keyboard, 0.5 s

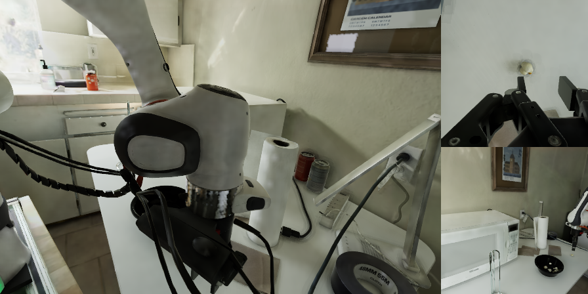R 2 377 286, -1 100 -3, -83 0 55, 42. Camera 453, 3 36 93, 100 -8 0

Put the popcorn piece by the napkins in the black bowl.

> s3
